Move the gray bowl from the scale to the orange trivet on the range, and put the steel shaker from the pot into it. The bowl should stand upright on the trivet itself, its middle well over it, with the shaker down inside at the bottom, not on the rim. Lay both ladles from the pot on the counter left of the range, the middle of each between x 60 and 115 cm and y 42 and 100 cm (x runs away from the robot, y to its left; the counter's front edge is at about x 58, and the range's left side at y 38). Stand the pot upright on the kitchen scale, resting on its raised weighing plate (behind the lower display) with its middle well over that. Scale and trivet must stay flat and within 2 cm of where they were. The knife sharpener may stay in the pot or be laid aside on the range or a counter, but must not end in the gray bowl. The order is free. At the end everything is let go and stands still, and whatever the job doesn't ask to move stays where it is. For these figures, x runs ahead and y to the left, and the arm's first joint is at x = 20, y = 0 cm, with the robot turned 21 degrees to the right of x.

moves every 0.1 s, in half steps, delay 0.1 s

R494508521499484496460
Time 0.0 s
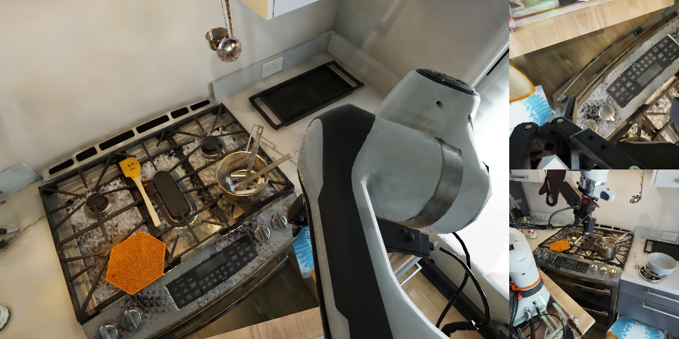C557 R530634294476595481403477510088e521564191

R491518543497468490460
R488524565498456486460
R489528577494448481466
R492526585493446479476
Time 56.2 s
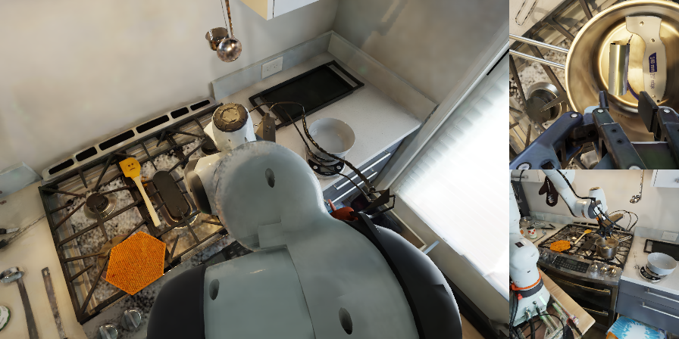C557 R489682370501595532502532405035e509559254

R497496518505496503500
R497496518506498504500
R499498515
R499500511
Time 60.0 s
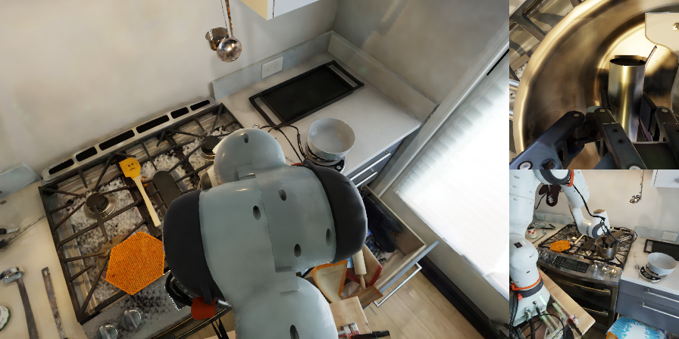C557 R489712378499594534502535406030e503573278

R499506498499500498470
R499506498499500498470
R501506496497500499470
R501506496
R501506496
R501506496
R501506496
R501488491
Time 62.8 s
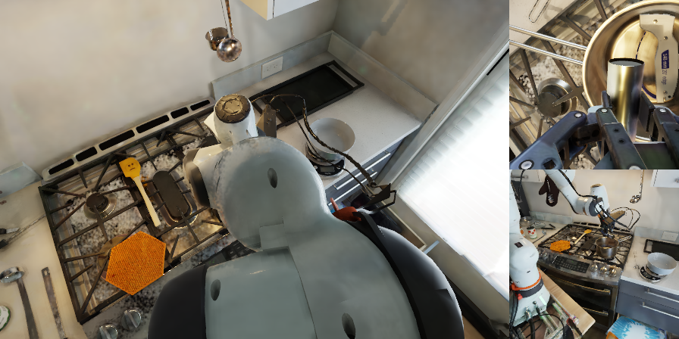C557 R489677374499594534502534406030e509559254

R501506504
R500506506
R498504507
R498504507
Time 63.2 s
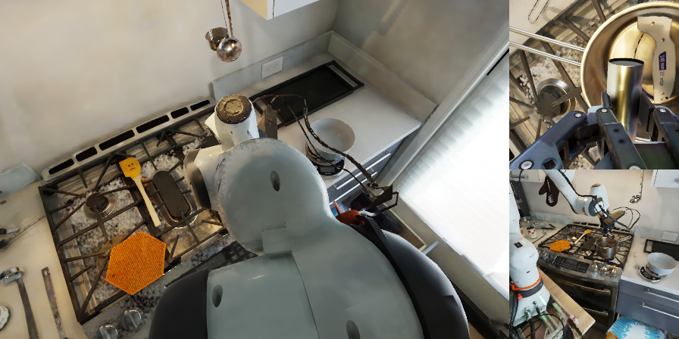C557 R489678373499594533502533406030e510559253

R498504507
R498504507
R498504507
R499502509
R499500509
R499498509
R498498507
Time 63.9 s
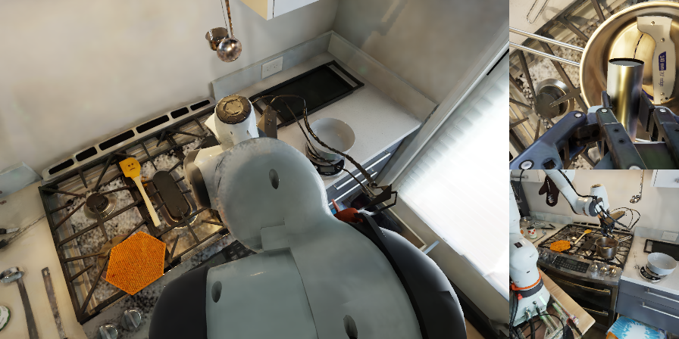C557 R489678374499594533502533406030e509559254

R499500504
hold
hold
hold
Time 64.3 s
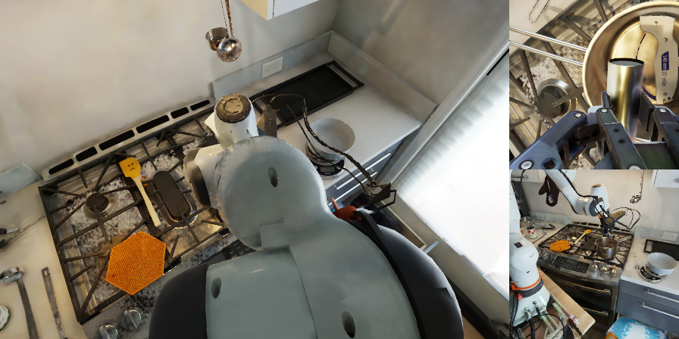C557 R489678374499594533502533406030e509559254

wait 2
R522500510501516504490
R543500522500532506490
R561502533499546509490
R571504538497554511490
R574506539496556512490
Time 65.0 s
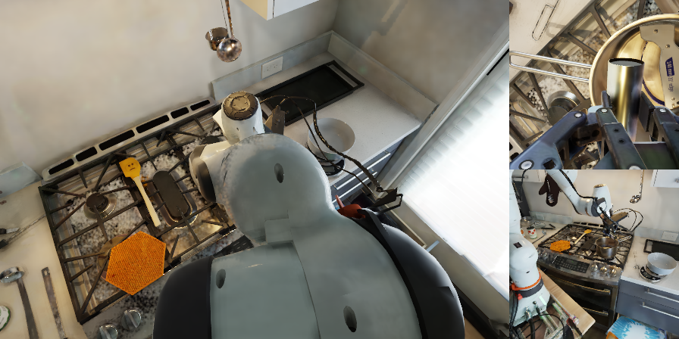C557 R496678378501594534484534407030e510560256

R573508537493556511490
R569508536494558513490
R566506535494558513490
R564506536492558513490
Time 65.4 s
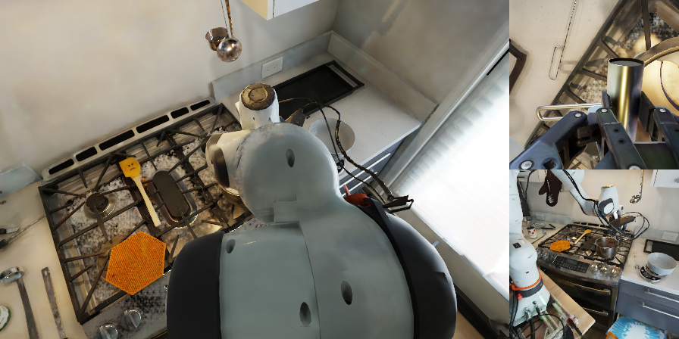C557 R508678384506595532458531415030e511561261

R564506536492558515490
R562506536492558515490
R563508538492558515490
R562508536492560515490
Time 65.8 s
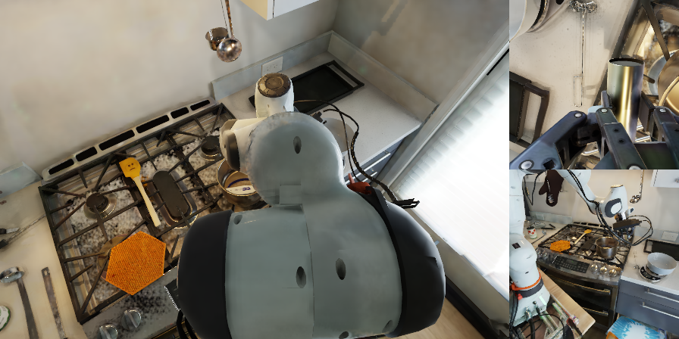C557 R519679389509596528434527430030e512564266

R563508538494560515490
R561508539494558515490
R561508539494558515490
R561506539493558517490
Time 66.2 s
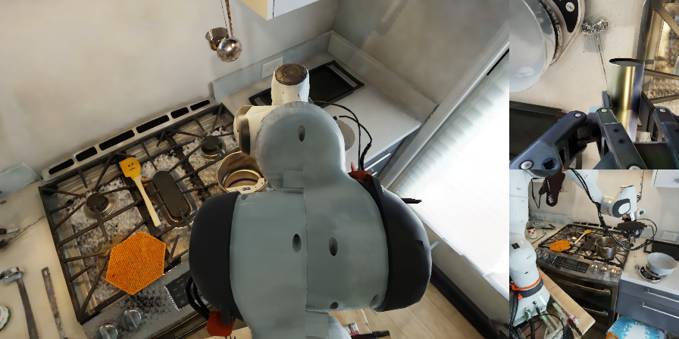C557 R530680394511596524416521451030e513567272

R562506541493558517490
R562506541495558516490
R562506543494558515490
R560508541494558515490
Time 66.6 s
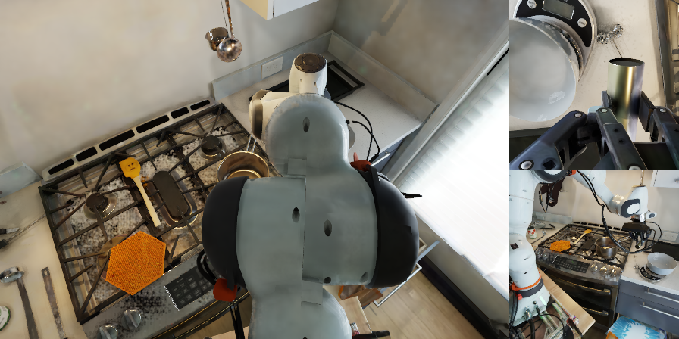C557 R541680399510598520404515477030e514572278

R559508544492558515490
R559508544495558516490
R559506546495558516490
R561508545494558515490
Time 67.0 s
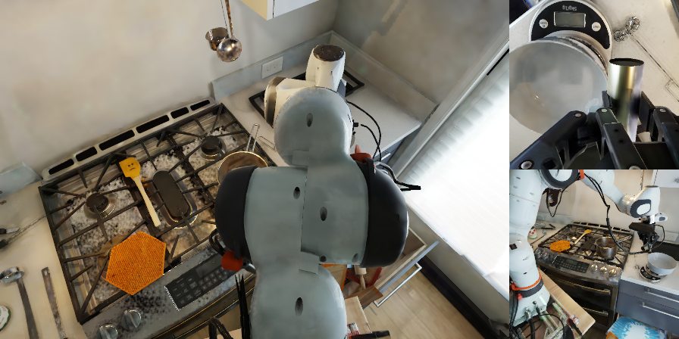C557 R553681405509599515401508508030e517578286

R559508546494558515490
R558514548494556515490
R556520549494556515490
R551534546494552515490
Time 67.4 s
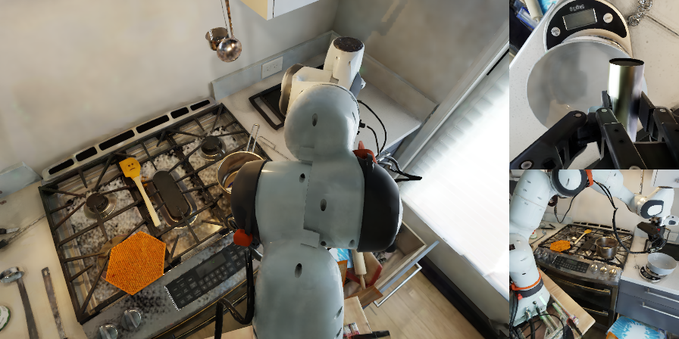C557 R563682409507599511405503532030e521586292

R547544546496548514490
R536558541497540511490
R526566536497534509490
R511578528496524508490
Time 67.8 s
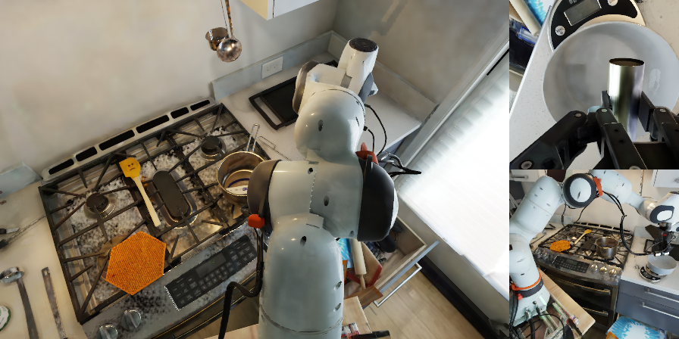C557 R572691414504600508415499553030e525597299

R501580521498516507490
R493574517497510505490
R490562516499508504490
R491548518503506503490
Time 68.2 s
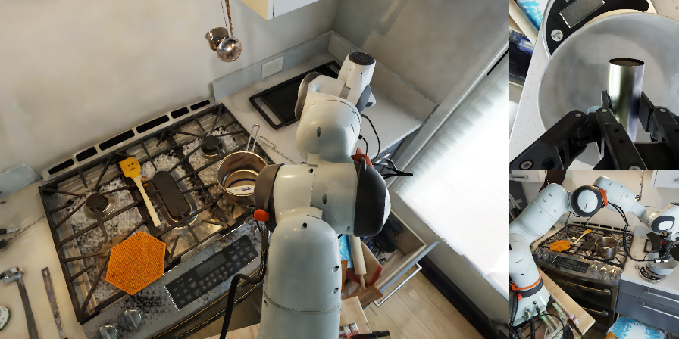C557 R573702414504600506417500556030e527604302

R491536518504504505490
R490528514504504505490
R488522514504504505490
R488518514504504505490
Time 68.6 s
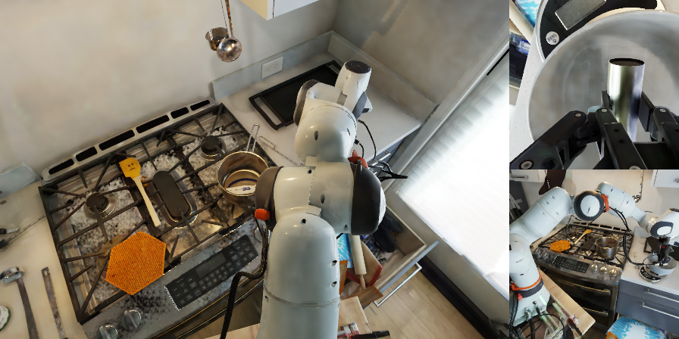C557 R573707415504600506418500557030e527607304

R487518513504504505490
R487518513504504505490
R487520513504504505490
R487514513504504505490
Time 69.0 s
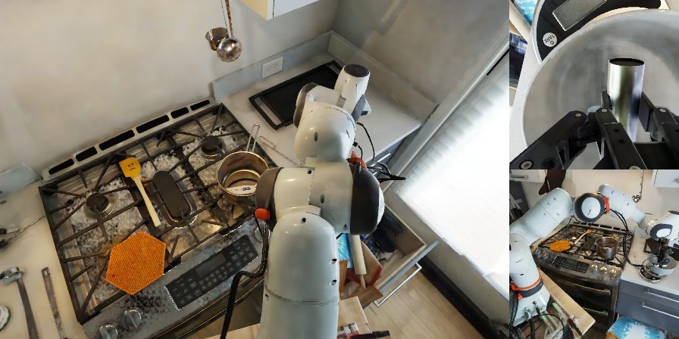C557 R573710415504600506418500557030e527609304

R487508513504502505490
R489502512504502505490
R489500512504502505490
R489500512504502505490
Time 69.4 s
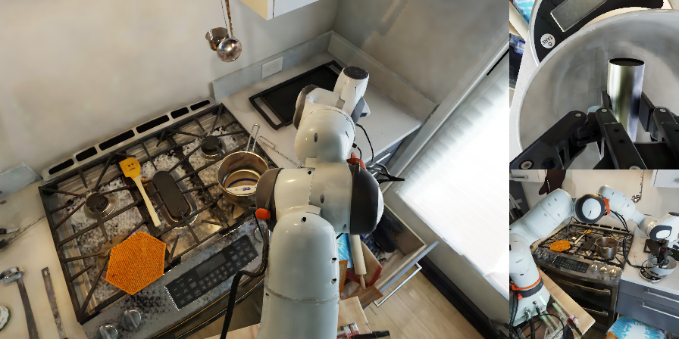C557 R573711415504600506418500557030e528609304

R487500511504502505516
R489500510503502503516
R494500506503502501516
R497502503500500500510
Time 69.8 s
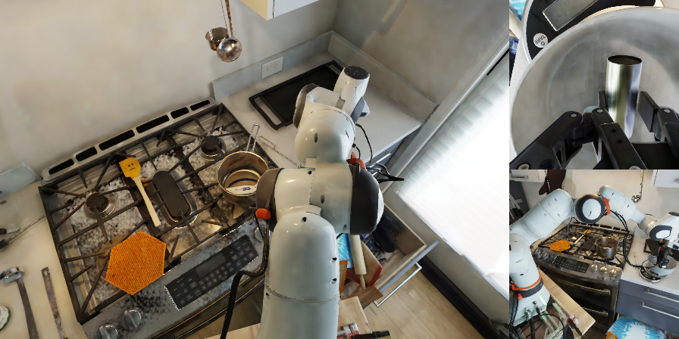C557 R572711416502600507418497558045e528610305

hold
hold
hold
hold
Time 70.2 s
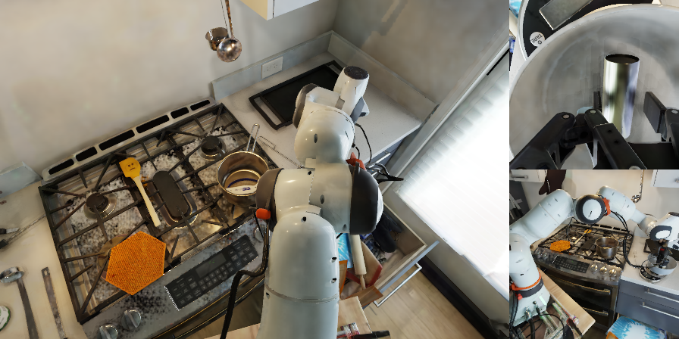C557 R572711416502600507418497558046e528610305

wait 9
R501498496
R501498496
R501498497
hold
hold
hold
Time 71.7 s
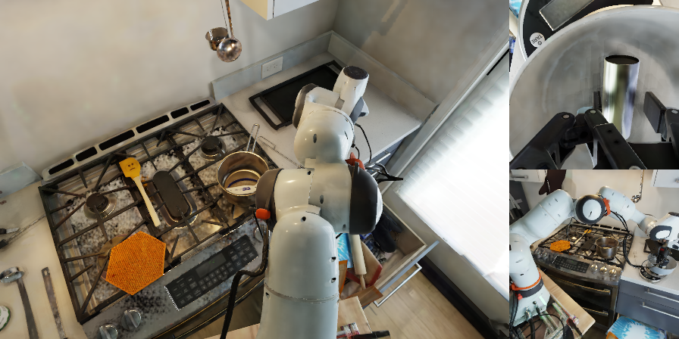C557 R572711416502600507418498558046e528610305

hold
R505468496
R510438492
R522412482501502504500
R529394472502502506500
R539408460502502512500
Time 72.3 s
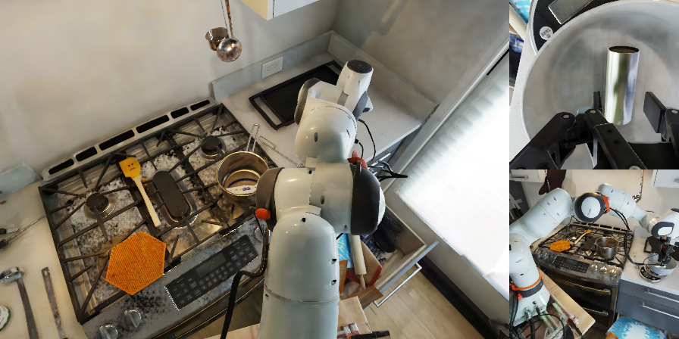C557 R575700416502600508419497559046e529606303

R546430449503502516500
R535464453502500514500
R531488454504498518500
R520500460504498520500
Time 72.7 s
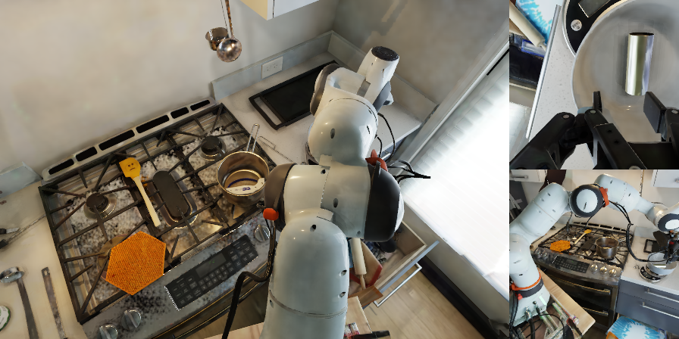C557 R583693411499600508421494561046e532601300

R517504463504498520500
R515500468506498517500
R510496472505498515500
R503494476505496515500
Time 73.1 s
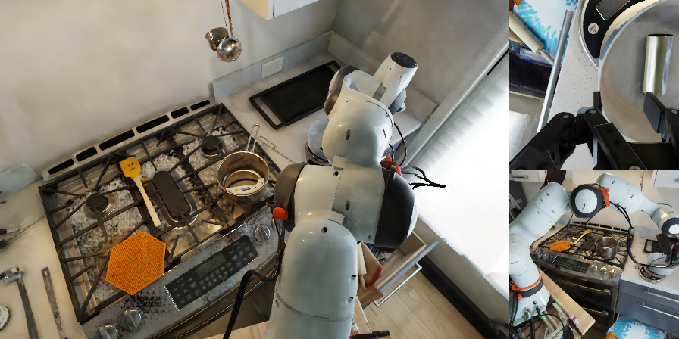C557 R588694407493599509422489562046e536600299

R499494477504496513500
R499494479506496513500
R500494481506496513500
R500494481506496513500
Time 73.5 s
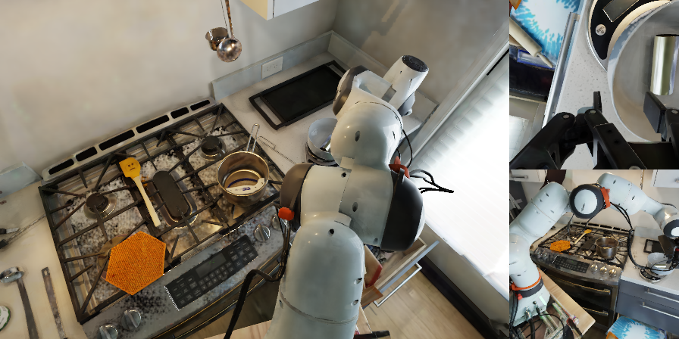C557 R591694405490599510423486562046e538600298

R496494482506496511500
R493494485505496509500
R488494489504496507500
R484494490504496507500
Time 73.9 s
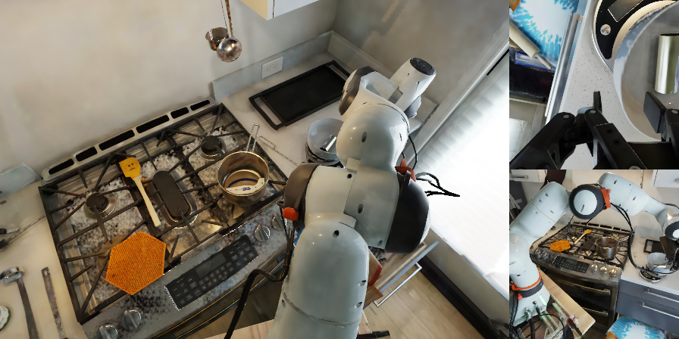C557 R592694404488599510423484562046e539599297

R484494490502496508500
R486494490502496508500
R491494490504498505500
R495496491
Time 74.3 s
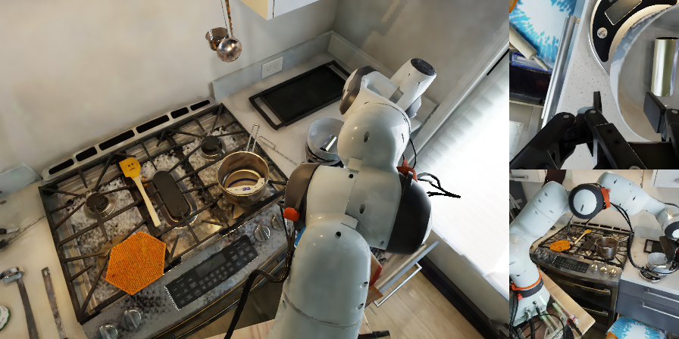C557 R591693404486598511423482561046e539598297

R496498495
hold
R502504506
R504504507
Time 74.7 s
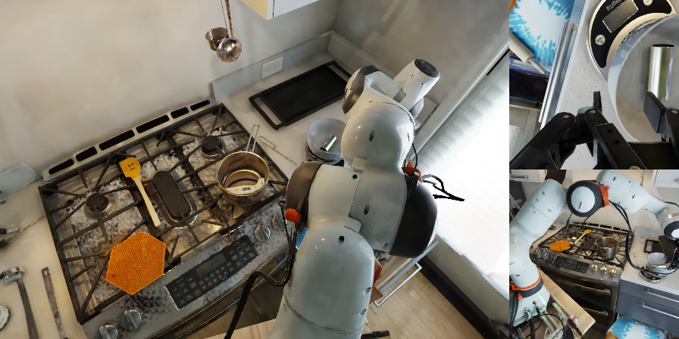C557 R590693402484598512423480561046e539596296

R506504506
R506504504
R504502505
R503502503
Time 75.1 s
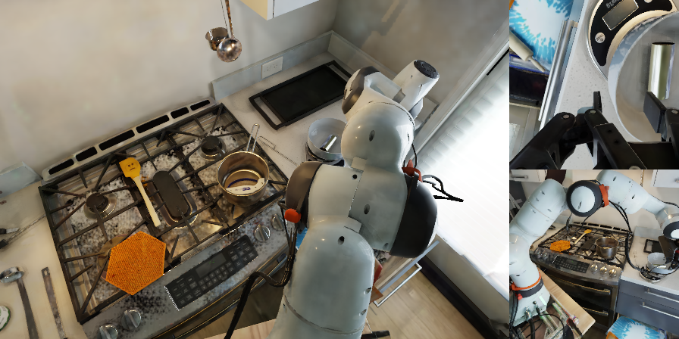C557 R590693403485598512423480561046e539597296

R503502503
R503502503
R499522504
R498542507
R494558508
R493570511
R493564511
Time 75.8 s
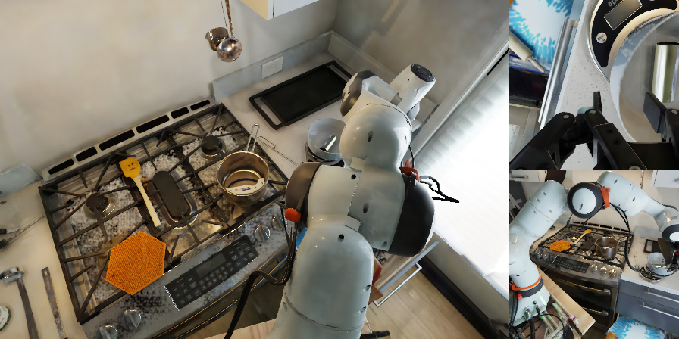C557 R590699403485598512423481561046e539599297

R495552510
R497536509
R497524509
R499514509
